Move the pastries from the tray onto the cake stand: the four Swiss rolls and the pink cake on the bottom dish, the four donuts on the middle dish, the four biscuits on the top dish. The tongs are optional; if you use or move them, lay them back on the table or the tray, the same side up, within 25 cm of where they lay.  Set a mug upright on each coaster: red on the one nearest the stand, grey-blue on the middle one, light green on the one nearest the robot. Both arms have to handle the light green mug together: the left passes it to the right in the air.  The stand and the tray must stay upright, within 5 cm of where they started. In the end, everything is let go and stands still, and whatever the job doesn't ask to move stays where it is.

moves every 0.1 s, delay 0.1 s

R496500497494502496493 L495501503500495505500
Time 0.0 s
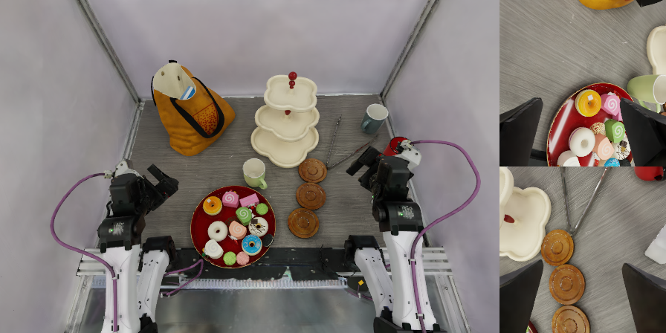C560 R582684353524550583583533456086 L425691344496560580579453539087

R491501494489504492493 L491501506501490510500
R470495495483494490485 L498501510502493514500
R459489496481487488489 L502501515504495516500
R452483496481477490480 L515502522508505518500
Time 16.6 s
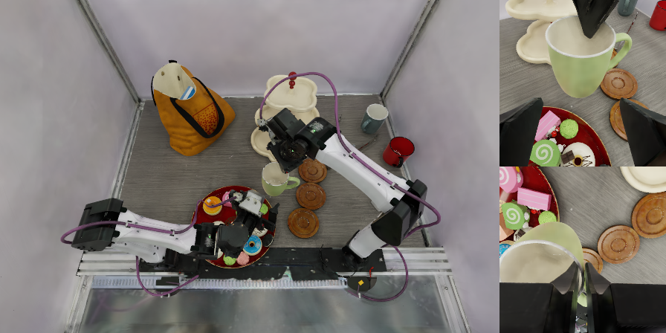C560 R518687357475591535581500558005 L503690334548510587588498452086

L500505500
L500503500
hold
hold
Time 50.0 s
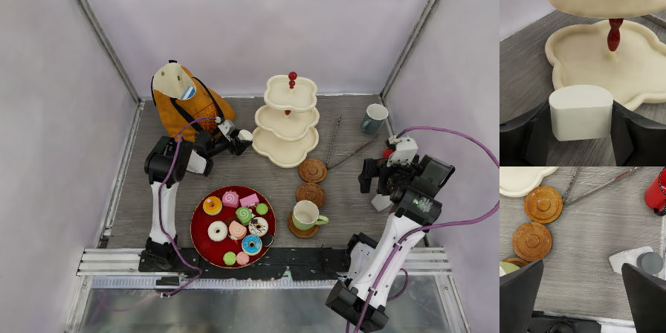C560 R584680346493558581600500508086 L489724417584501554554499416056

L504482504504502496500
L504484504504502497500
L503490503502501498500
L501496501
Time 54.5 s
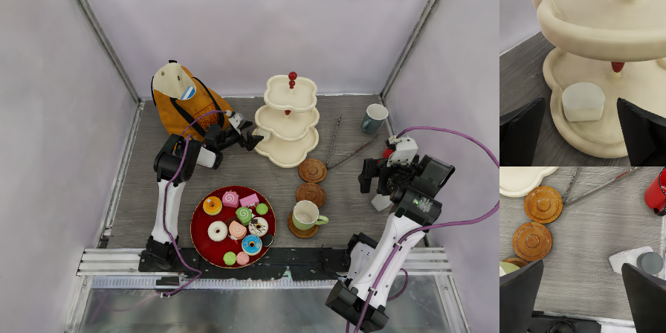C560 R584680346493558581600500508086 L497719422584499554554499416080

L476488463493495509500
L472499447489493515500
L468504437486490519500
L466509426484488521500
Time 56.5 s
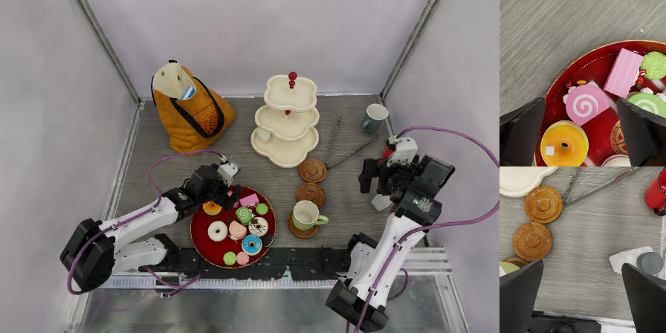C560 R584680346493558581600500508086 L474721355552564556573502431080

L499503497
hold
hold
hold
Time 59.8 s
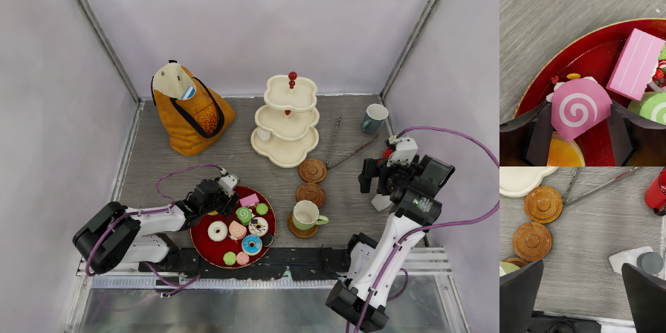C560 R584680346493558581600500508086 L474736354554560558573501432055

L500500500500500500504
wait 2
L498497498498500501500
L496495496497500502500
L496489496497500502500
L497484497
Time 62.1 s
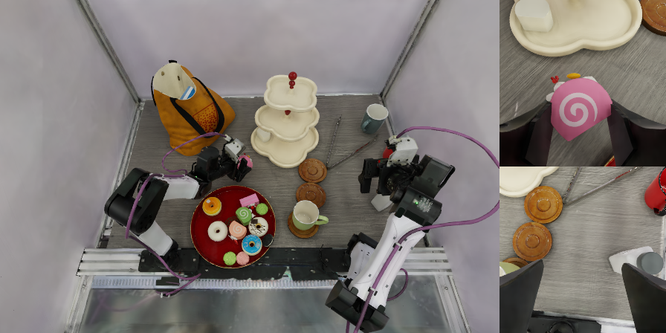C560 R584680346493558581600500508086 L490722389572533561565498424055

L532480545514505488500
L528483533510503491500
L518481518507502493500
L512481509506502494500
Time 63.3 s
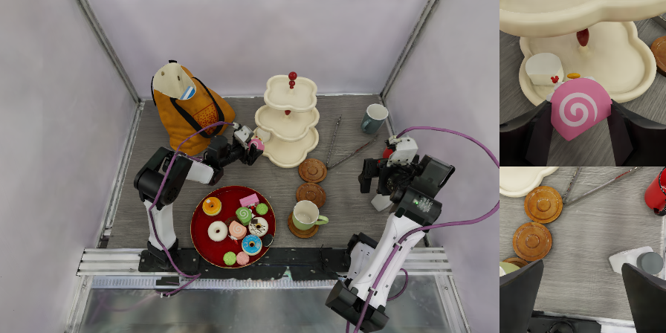C560 R584680346493558581600500508086 L499718402577518561562501422055

hold
L500502499
L499502499
L499502499
L499502499
L499502499
L499502499
L499502499
L499502499
L507507506499498501500
L515511513498497502500
L524514520498497502500
L527516523498497502500
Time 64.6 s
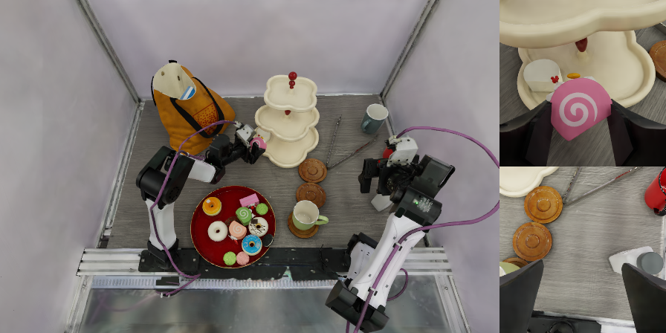C560 R584680346493558581600500508086 L504719404578518561561501421055

L524517523498497501500
L522516522499497500500
L515519517
L510522511
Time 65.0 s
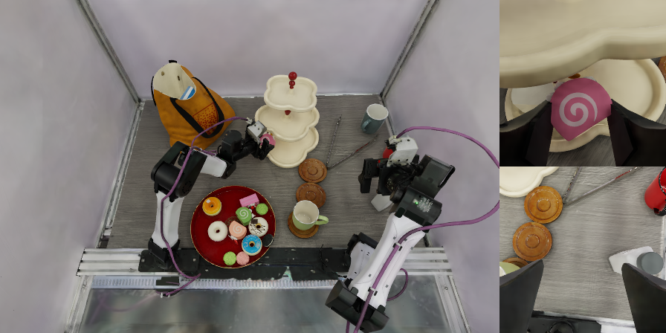C560 R584680346493558581600500508086 L511724411577518561562501421055

L505523506
L504520506
L503509506
L503499506503498498500
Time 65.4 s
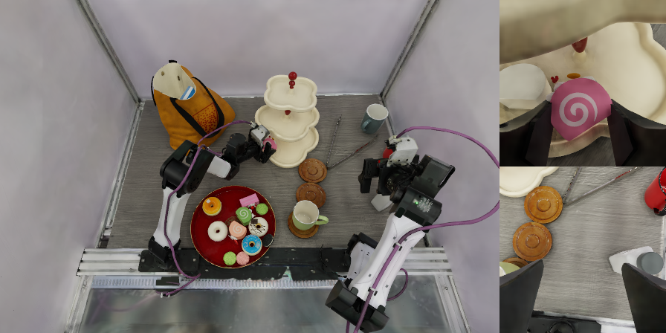C560 R584680346493558581600500508086 L512733411577522560562500422055

L503493506503498498500
L503493505502498498500
L503493505502498498500
L502494505502499498500
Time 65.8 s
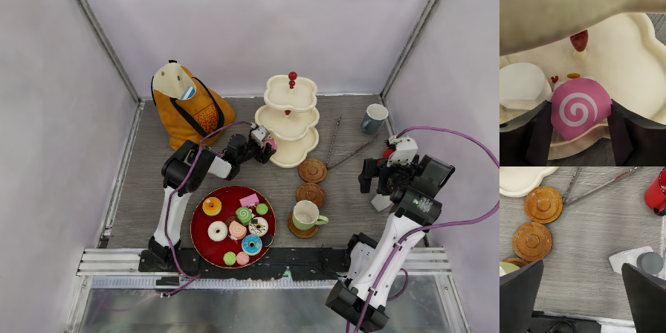C560 R584680346493558581600500508086 L512732411576522561562500422055

L502495504502499499520
L501497503502499499520
L500500502501499500516
L500503500
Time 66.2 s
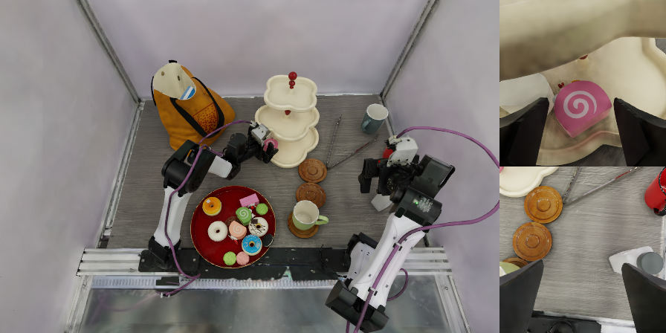C560 R584680346493558581600500508086 L513730412576519562563501422074

L500503499
L500503499
L499502499
L499501499
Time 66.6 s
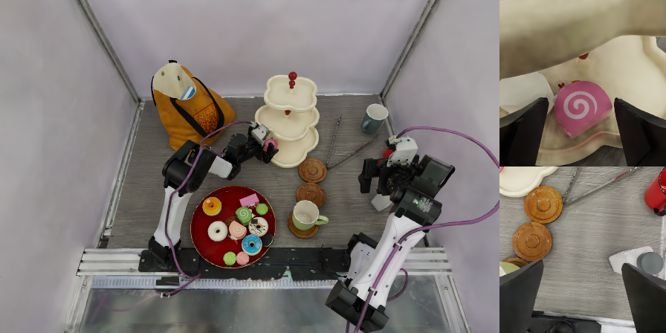C560 R584680346493558581600500508086 L513731412576519562563501423074

L499501499
L499502499
L500501499
L499501499
L499501500
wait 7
R497502501501506500500 L494496495
R493504502501511500500 L489490490
R485507503501511500500 L483484484499501501500
R483507503502512500500 L479474482
R486506505502513500500 L476458481501501499500
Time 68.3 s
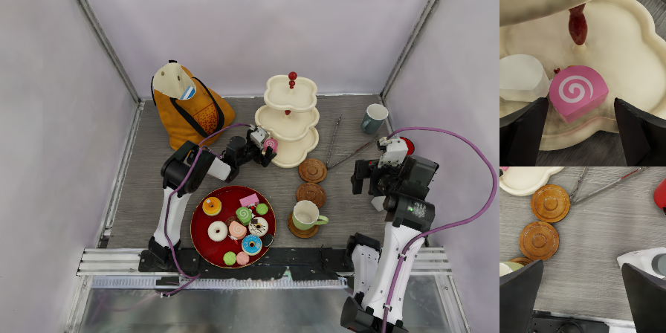C560 R576681346492557582600500510086 L510732408575523561563499423074

R488507507502514500500 L472453480
R488507508503515501500 L466458479500498500500
R488506509504516501500 L463466478498496502500
R484505510506516502500 L452475472495490505500
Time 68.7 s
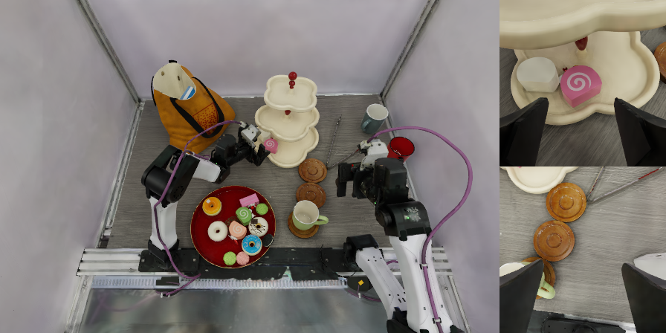C560 R566685346491559580599501511086 L502718402575521563565500424074

R480504512507516502500 L440482467492484507500
R468509514506515503500 L426485461489478509500
R459512516506515504500 L418485460488474510500
R445518516507514505500 L418489459487472509506
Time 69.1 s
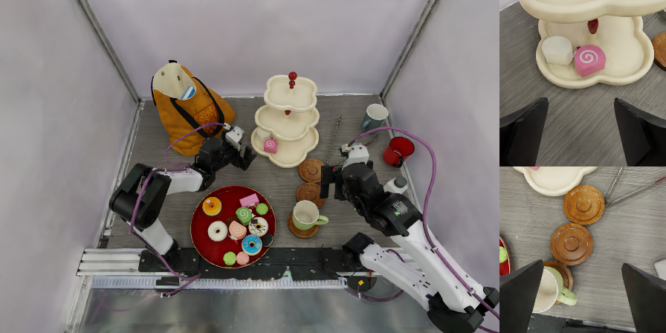C560 R553688347490558581599502511086 L484708391563528573576501434074

R435521515507513507500 L420496458485472509506
R429525514508512507500 L424505458483472508507
R427526514508511507500 L426510458482473508500
R428528514508510506500 L427512457481473507500
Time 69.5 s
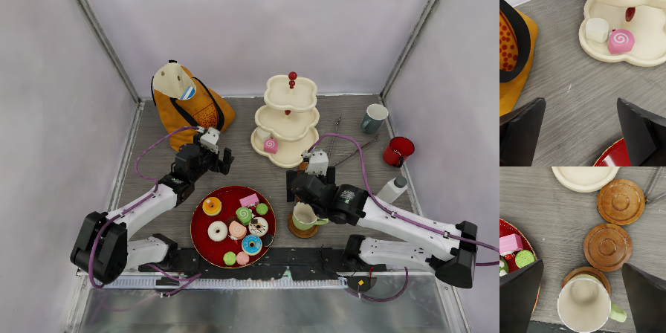C560 R529701348492560580600500510086 L464698381542533584589501455082

R427525513508509506500 L428513456481474506500
R427521514509508507500 L429512455480474505500
R427520514509507507500 L430508455480474504500
R437519512508506505500 L431499455481474503500
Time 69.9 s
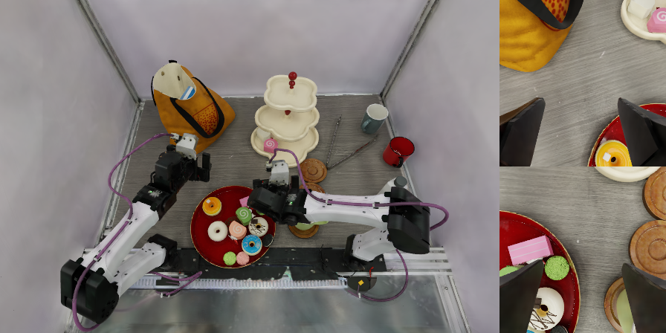C560 R507715349495560580600499508086 L443697370519545587598501478082

R445517511508505504500 L431492454482475502500
R460510510507504502500 L432488453484475500505
R472504509507504501500 L434488453484476498505
R486496508507504501500 L442490456486480497500
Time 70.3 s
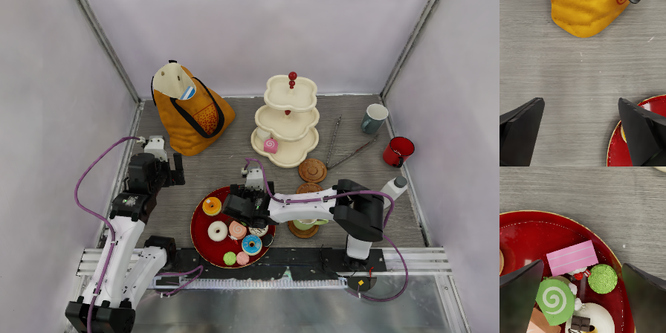C560 R491723351495560580600500507086 L419689359491554584600501510086

R494492507507504501500 L449489461488483497500
R500491506507503500500 L457492466489487497500
R501491506507503499500 L461491471490488496500
R501491506506503499500 L469492478492491496500
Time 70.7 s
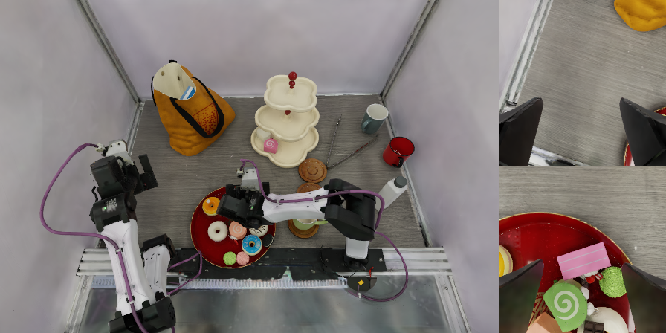C560 R489724351494559580600501506086 L399684348470560574593501536086

R502491506506503499500 L476493484495493497500
R502492505505503499500 L491496492497499498500
R504496504504502498500 L501498496
R504498502502501498500 L505498499500504499500
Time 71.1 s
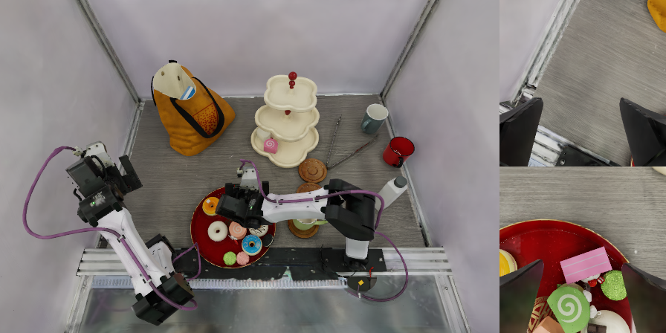C560 R489721352496555583600502504086 L392682345465564569590501544086

R504500501 L505498499500503499500
R503501500 L504498500
R502502499 L503498500
L503498500
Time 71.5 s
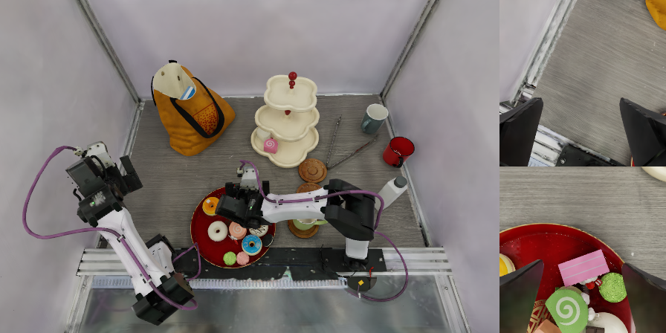C560 R490721353497555584600501503086 L393682345467564569590501543086

L502498500
hold
hold
hold
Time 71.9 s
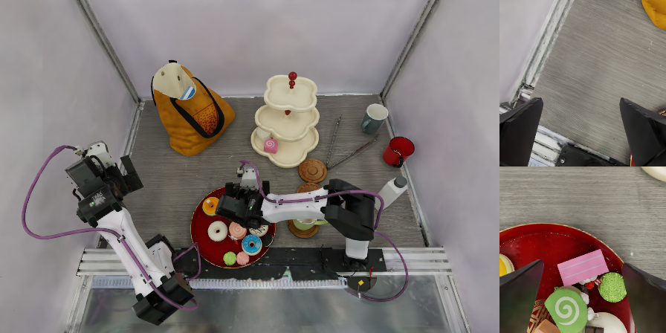C560 R490721353497555584600500503086 L394682345468564570591501542086

hold
R498510501498501501500
R496518502496502502500
R495526502496502502500
R494529502497502503500
R494526502498501504500
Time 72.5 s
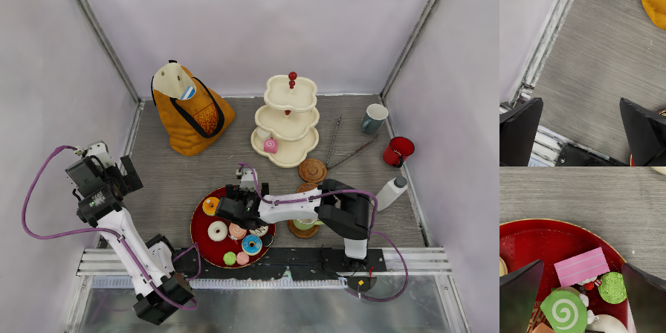C560 R489727352499556583600498503086 L394682345468564570591501542086

R497525501498501504500
R500523501498501503500
R501522500498501502500
R501516500498501502500
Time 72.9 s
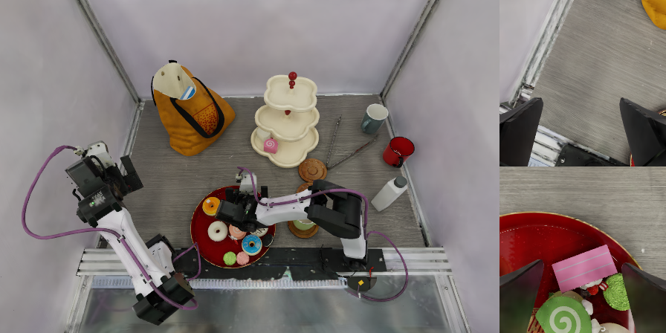C560 R489733352499556583600498502086 L394682345468564570591501542086

R500511501498501502500
R500506501498500502500
R500505501498500503500
R500505501498500502500
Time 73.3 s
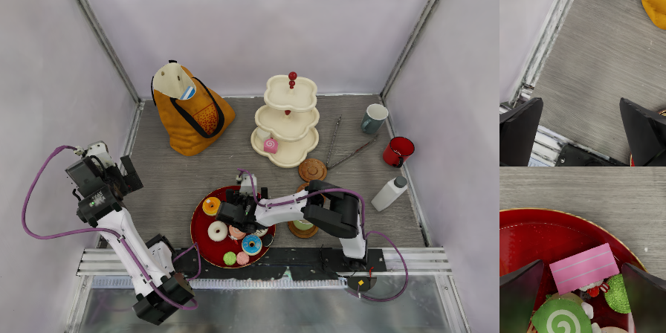C560 R489734353499556583600498502086 L394682345468564570591501542086

R501505500498501502500
R500504500498501502494
R500503500498500501494
R500503500499500501487
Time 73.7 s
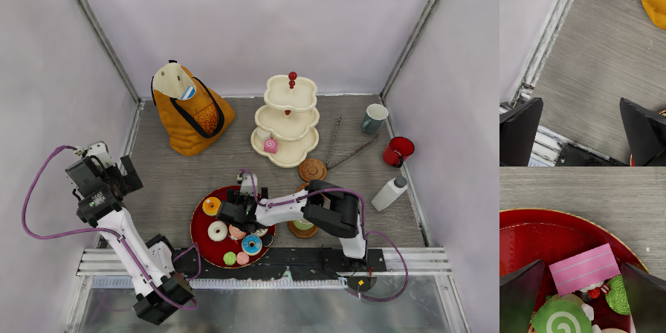C560 R489735353499557582600500502081 L394682345468564570591501542086

R501502500499500500487
R500501500500500500487
R500500499500500500487
R501500499500500500487
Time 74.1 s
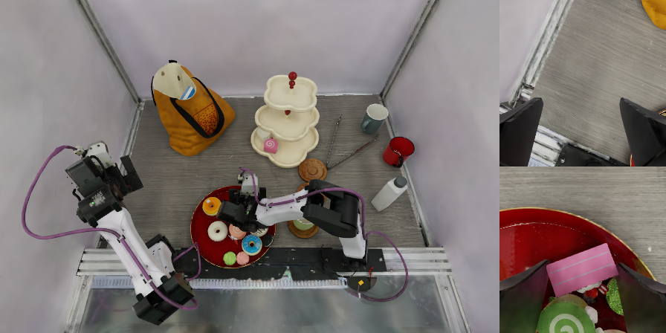C560 R489735353498557582600500502069 L394682345468564570591501542086

R501500500500500500487
R501500500500500499487
R501500500500500499494
R501500500500500499494
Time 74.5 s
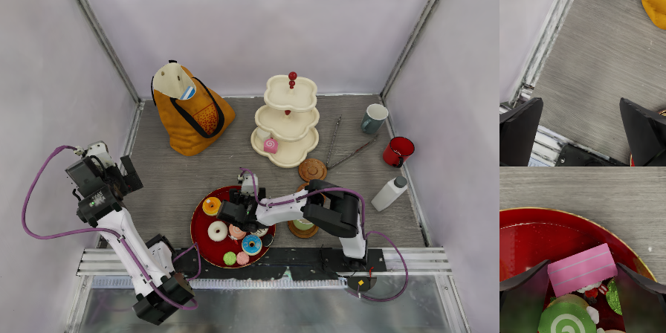C560 R489735353498557582600501502068 L394682345468564570591501542086

R501500500500500499494
R501500500500500499504
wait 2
R503491499500500498500
R505482498499500497500
R505472498499500497500
R504462499
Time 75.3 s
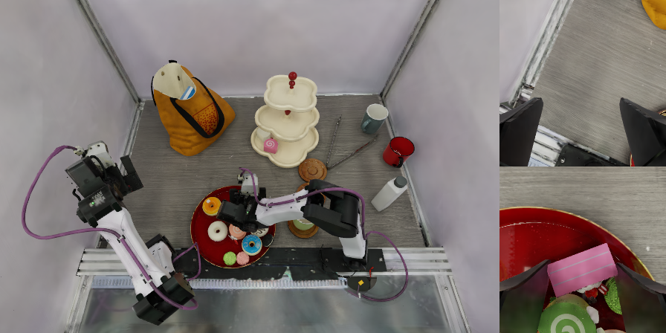C560 R490735352501558581600497502068 L394682345468564570591501542086

R497453501501498502500
R491447503502497505500
R495449510504493507500
R501453516506489507500
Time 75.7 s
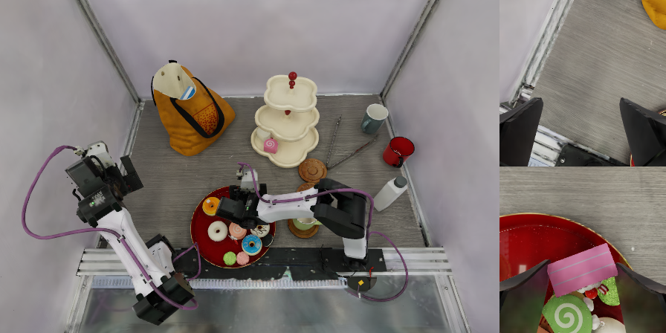C560 R490725352499558581600497503068 L394682345468564570591501542086

R516459523508484506500
R525464527510481505500
R528468529512477506500
R526469531513474507500
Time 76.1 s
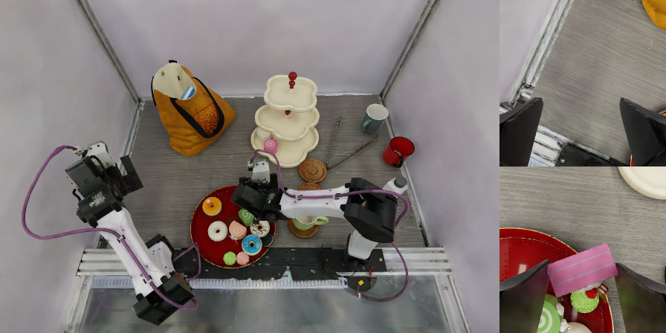C560 R503719359490555583599497514068 L394682344468564570591501542086

R527471532515472508500
R528471533516471508500
R526473531517471509500
R522473529517472509500
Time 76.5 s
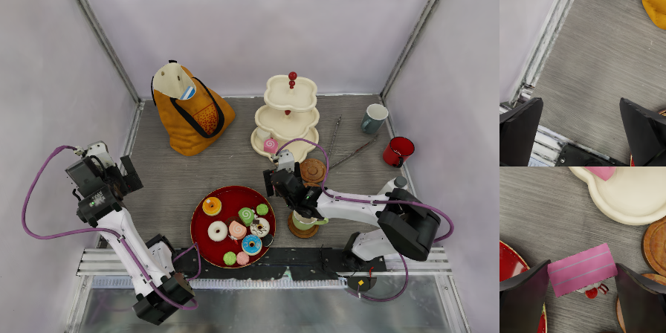C560 R521719368475551582595498530068 L394682344468564570591501542086

R516473526517472509500
R513473523518473509500
R512473521519474509500
R512472520520474509500
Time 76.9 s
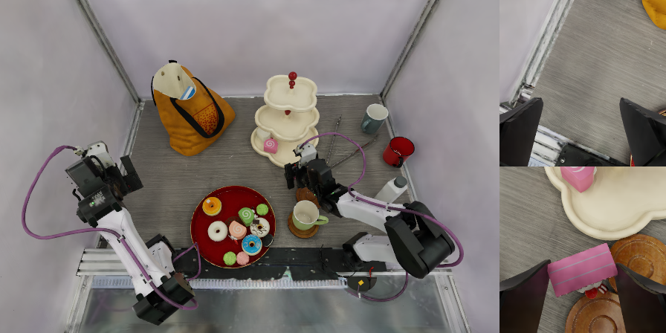C560 R534720376461545580590501543068 L394682344468564570591501542086

R511471521521474508500
R512473522521474508500
R514480523520475506500
R517484525519476506500
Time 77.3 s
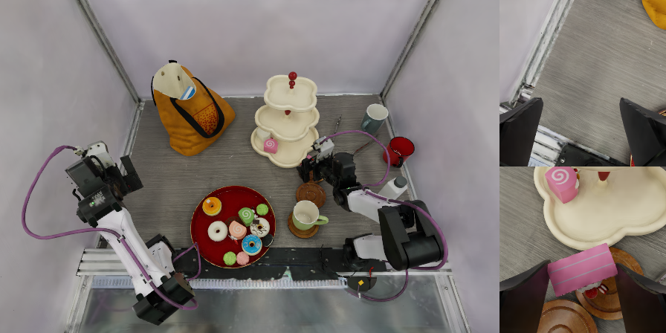C560 R547721383447535577584505555068 L394682344468564570591501542086

R513484528519480505500
R508480532519483504500
R493476533518487502500
R484477530516490500500
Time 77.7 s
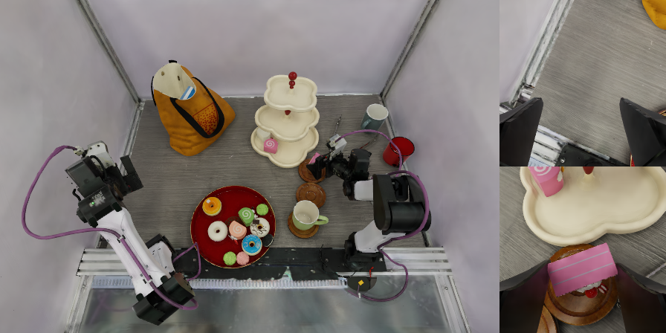C560 R552725389440531574579508561068 L394682344468564570591501542086

R483478522514492499500
R486479515513493499500
R491478511512495499500
R493478511512496499500
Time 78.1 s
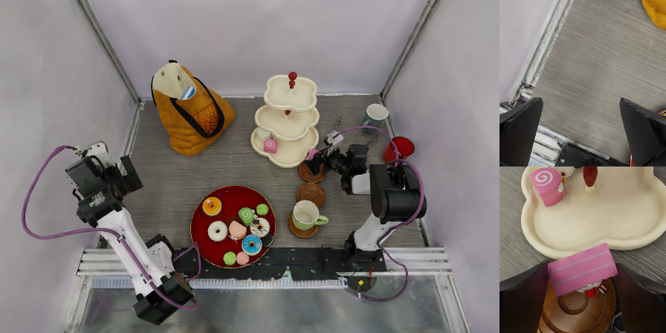C560 R550725392438529573577507563068 L394682344468564570591501542086

R493478510511496499500
R493478510511496500500
R494480509510496500500
R495485506508496500500
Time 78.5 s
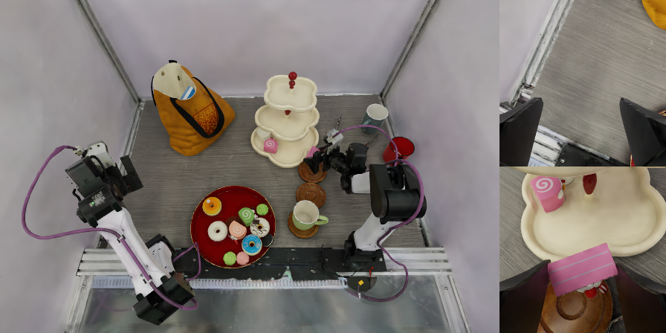C560 R549721395437525573576503565068 L394682344468564570591501542086

R497492502505497500500
R498497500
hold
R500502498
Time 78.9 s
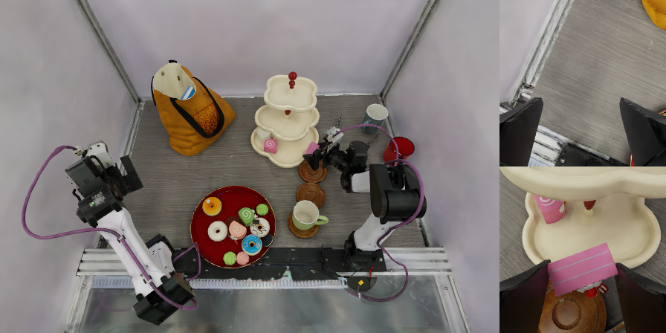C560 R548719396435521573574499567068 L394682344468564570591501542086

R500503498
R500503499
R500503499
R501503499
R501503499
R501503499
R501503499
R495504507499502500500
R490505515
R483507522
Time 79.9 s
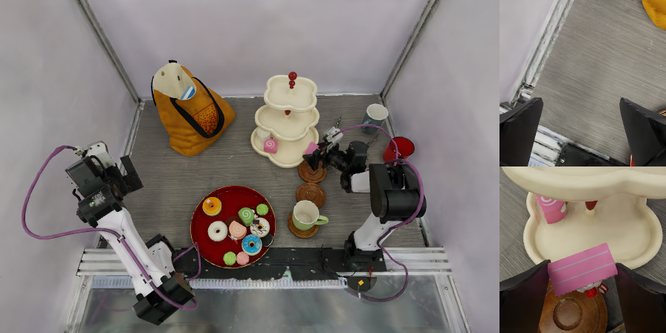C560 R546720396434523572574500568068 L394682344468564570591501542086

R481504528501503501500
R482501529503504501500
R482500529503504501500
R486501526504504501500
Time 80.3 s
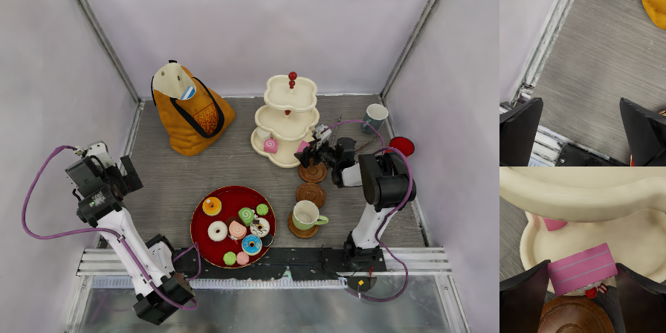C560 R539724402433524570573500569068 L394682344468564570591501542086

R489503523504504502500
R495507516503504502500
R499510511503503502500
R501509508502503502500
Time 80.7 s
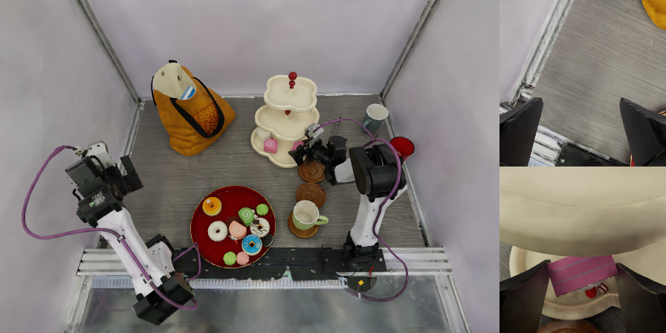C560 R536730406434524571573500568068 L394682344468564570591501542086

R502508507502503502500
R502502506502503502500
R502496506502502502500
R502494506502502501500
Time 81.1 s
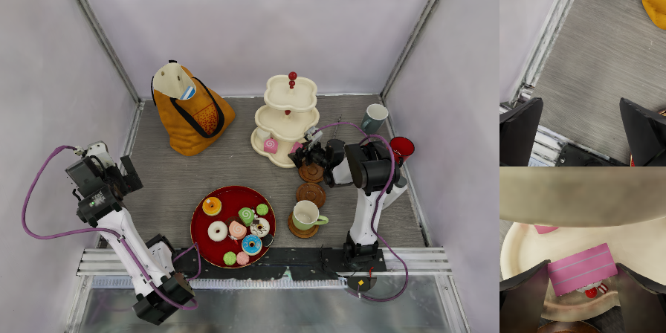C560 R536733406434524571573500568068 L394682344468564570591501542086

R502494505502502501500
R502494505502502501500
R502494505502502501500
R502495505501502501519
R502496505501502501519
